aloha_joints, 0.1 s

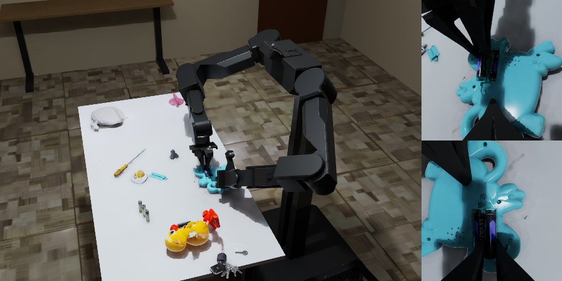R joints -67 15 93 -92 -66 8 64, 380 66 44, 2 29 -96, 100 -5 1, 13. L joints 53 -59 -91 104 29 -19 1, 356 148 38, 27 -79 -55, -94 -10 -32, 0. Camera 857 1492 1202, -27 -78 -56, -94 33 0
[0.931, -1.022, -1.590, 1.813, 0.507, -0.323, 0.023, 0.00, -1.170, 0.269, 1.630, -1.599, -1.152, 0.142, 1.120, 0.13]

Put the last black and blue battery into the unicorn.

[0.906, -1.020, -1.615, 1.793, 0.505, -0.333, 0.009, 0.00, -1.167, 0.263, 1.634, -1.591, -1.148, 0.143, 1.118, 0.00]
